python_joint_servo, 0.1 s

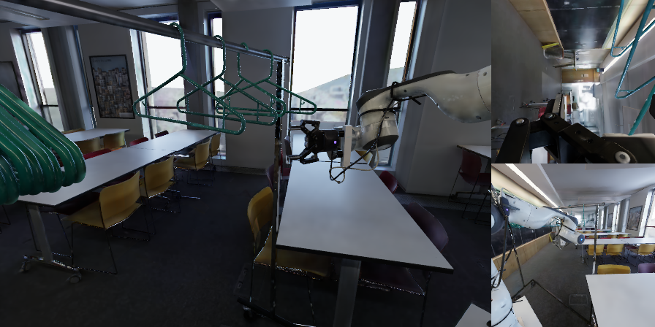R joints 4 -5 -9 -121 96 107 -25, 613 164 560, 40 92 -3, 5 1 100, 88. Camera 48 703 732, 80 -53 -30, -55 -83 -1
arm.servo_j([0.061, -0.089, -0.166, -2.110, 1.680, 1.865, -0.428])
arm.gripper.move(0.088)

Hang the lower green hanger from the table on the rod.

arm.servo_j([0.062, -0.104, -0.172, -2.133, 1.698, 1.851, -0.452])
arm.gripper.move(0.087)
